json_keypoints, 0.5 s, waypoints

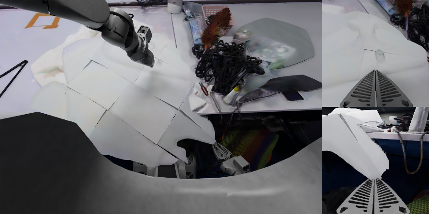R 84 -274 -104, 86 35 -38, 38 -93 0, 0. L 436 81 161, 48 -21 -85, -41 -91 0, 0. Base. Head 0 60. Camera -110 26 653, 50 1 -87, 0 -100 -1
{"right": {"points": [-18.9, -315.9, -58.5, 80.0, -264.8, -104.3, 87.6, -283.4, -104.3]}, "left": {"points": [378.4, 106.9, 262.4, 432.4, 72.3, 160.5, 440.5, 90.6, 160.6]}, "base": [0.0, 0.0, 0.000], "head": [0.000, 1.042]}

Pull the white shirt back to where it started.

{"right": {"points": [-23.2, -315.3, -56.1, 75.7, -264.9, -102.8, 83.1, -283.5, -102.9]}, "left": {"points": [377.6, 107.7, 261.6, 431.9, 72.4, 160.1, 440.0, 90.6, 160.0]}, "base": [0.4, 0.1, 0.001], "head": [0.000, 1.028]}
